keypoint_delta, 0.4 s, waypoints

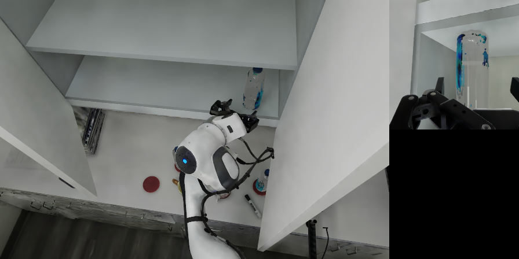R 110 757 513, 51 44 74, -83 2 56, 88. Camera 1408, -6 87 50, 100 7 0

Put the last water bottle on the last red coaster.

R555498590496503506494499503
